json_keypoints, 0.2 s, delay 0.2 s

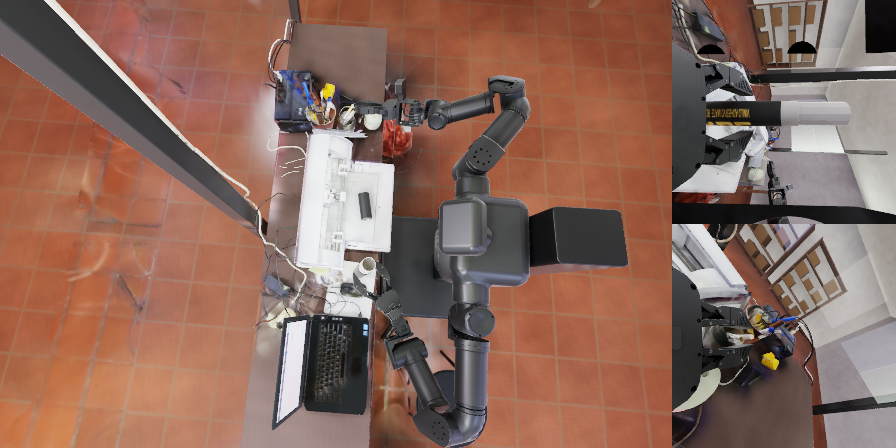R 357 -606 154, 88 -27 -38, -43 -78 -45, 32. L 310 90 232, 65 -76 0, -76 -65 0, 71. Camera 399 186 1367, 2 -21 -98, -100 -8 0
{"right": {"points": [250.7, -573.5, 198.8, 368.1, -586.1, 165.1, 345.7, -626.7, 141.9]}, "left": {"points": [232.3, 181.8, 232.5, 275.1, 60.8, 232.2, 344.8, 119.9, 232.4]}}

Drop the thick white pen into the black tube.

{"right": {"points": [280.6, -579.3, 182.8, 395.3, -597.4, 146.4, 377.3, -629.1, 128.3]}, "left": {"points": [232.3, 181.8, 232.3, 274.8, 60.5, 232.1, 345.1, 120.1, 232.3]}}
